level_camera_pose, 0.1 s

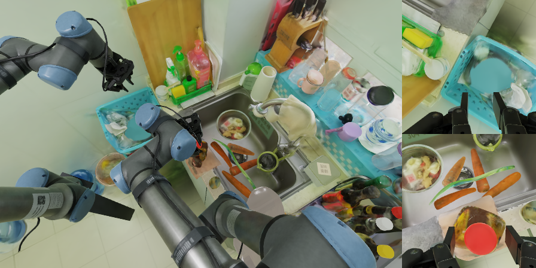R -12 763 334, 46 88 10, 21 0 -98, 58. L -292 641 537, 13 98 17, -53 21 -82, 30. Camera 945, 0 89 45, 100 0 0
R497691334546588510521500402058 L427660384513598517447521418030

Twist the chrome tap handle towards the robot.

R497690334546588509521499402058 L427660384513598517447521418031
